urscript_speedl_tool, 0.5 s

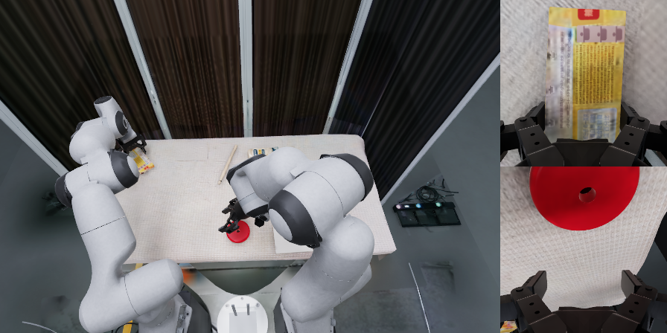R -109 1066 461, -68 73 -7, -9 -18 -98, 78. L -547 1122 815, 12 98 -13, -71 -1 -70, 69. Camera 1137, 0 83 56, 100 0 0

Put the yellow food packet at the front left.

speedl(in_tool([-0.071, -0.002, 0.072, 0.03, -0.02, -0.25]), a=5) # right
rq_move(0) # right
speedl(in_tool([0.005, 0.000, -0.026, 0.00, 0.00, 0.00]), a=5) # left
rq_move(168) # left
